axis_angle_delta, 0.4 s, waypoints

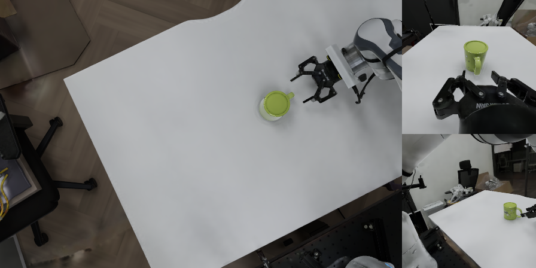R 602 -121 61, 0 86 -51, 100 0 -1, 77. Camera 526 274 1249, 9 -4 -100, -48 -88 0

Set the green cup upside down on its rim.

position: 0.0 -3.3 6.3; rotation: 0.83 0.02 0.55 0.9; gripper: 8.8
